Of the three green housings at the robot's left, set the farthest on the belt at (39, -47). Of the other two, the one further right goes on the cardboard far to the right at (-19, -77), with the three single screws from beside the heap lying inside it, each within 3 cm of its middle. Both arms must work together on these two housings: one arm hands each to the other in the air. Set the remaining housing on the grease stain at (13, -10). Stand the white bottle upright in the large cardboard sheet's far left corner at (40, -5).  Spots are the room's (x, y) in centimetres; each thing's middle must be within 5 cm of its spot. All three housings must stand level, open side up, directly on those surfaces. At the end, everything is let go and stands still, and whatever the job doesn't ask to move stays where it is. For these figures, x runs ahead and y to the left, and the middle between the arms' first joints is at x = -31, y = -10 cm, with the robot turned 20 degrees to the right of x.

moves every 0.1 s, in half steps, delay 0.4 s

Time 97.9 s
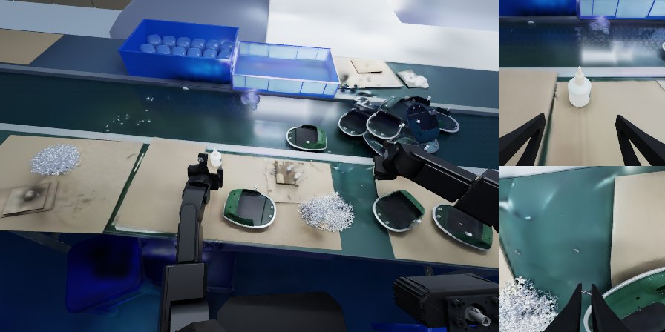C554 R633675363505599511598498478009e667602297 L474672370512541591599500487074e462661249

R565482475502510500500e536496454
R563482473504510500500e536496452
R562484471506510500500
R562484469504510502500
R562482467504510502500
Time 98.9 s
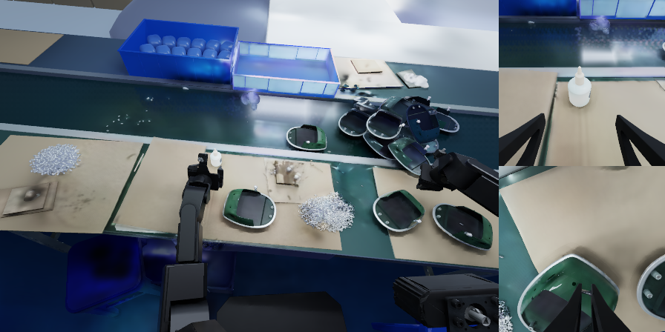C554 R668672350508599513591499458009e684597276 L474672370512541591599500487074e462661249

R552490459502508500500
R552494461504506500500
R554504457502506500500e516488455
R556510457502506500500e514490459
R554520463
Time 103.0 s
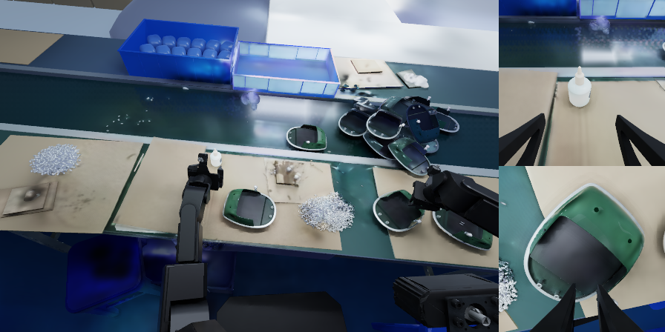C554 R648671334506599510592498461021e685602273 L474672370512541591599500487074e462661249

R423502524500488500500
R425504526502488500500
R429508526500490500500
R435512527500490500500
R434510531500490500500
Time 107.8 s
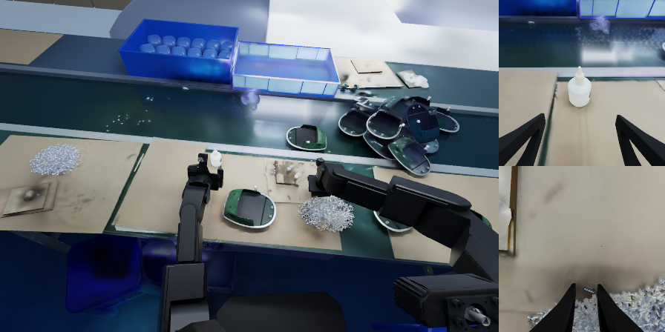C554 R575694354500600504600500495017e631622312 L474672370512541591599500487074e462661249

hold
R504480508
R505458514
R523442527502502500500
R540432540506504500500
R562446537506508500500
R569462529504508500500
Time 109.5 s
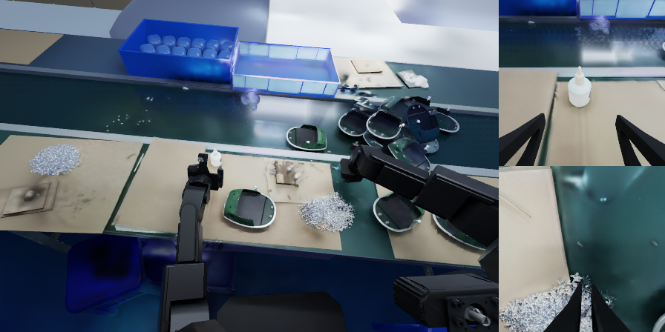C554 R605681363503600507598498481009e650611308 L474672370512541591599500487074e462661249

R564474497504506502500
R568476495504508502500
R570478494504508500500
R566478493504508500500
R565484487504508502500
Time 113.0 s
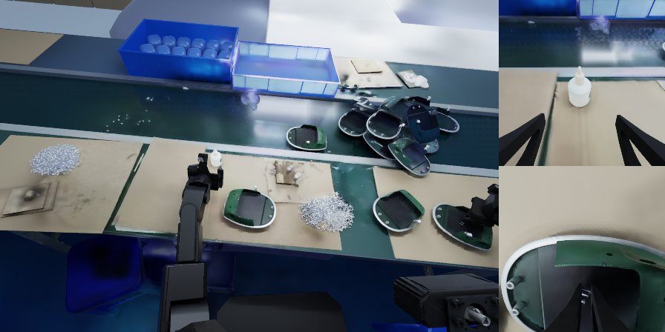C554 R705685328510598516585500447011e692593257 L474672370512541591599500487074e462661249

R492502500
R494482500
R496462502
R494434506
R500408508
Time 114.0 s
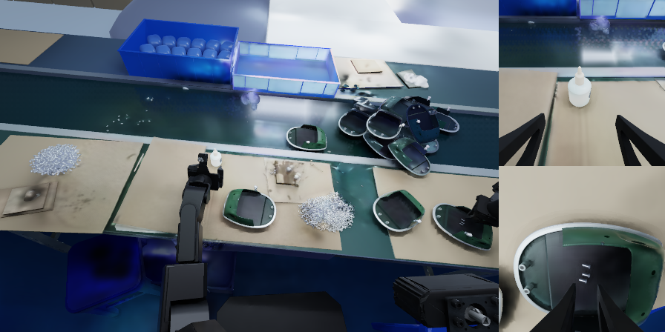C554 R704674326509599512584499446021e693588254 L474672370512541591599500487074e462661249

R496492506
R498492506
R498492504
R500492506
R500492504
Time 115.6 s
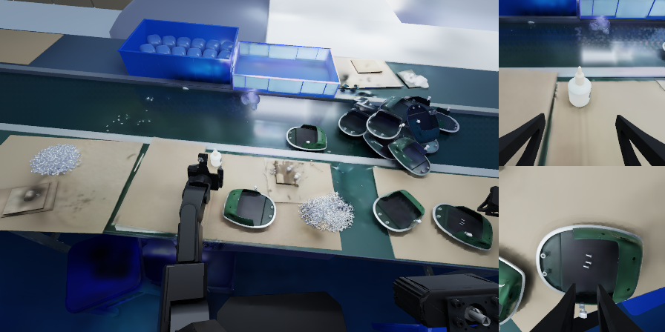C554 R703666327508599515585501447021e694584251 L474672370512541591599500487074e462661249

hold
hold
hold
hold
hold
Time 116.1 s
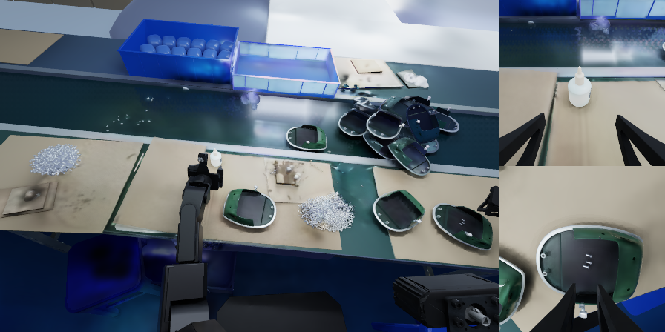C554 R703666327508599515585501447021e694584251 L474672370512541591599500487074e462661249

hold
hold
hold
hold
hold
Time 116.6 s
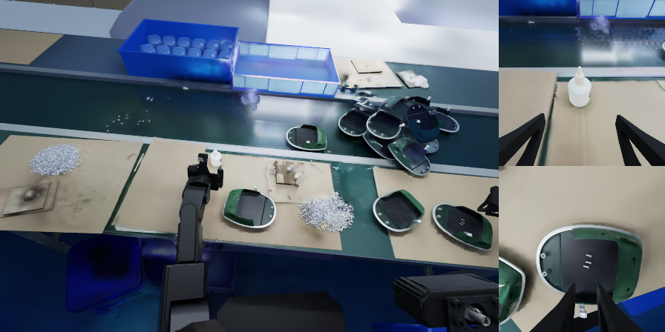C554 R703666327508599515585501447021e694584251 L474672370512541591599500487074e462661249

done
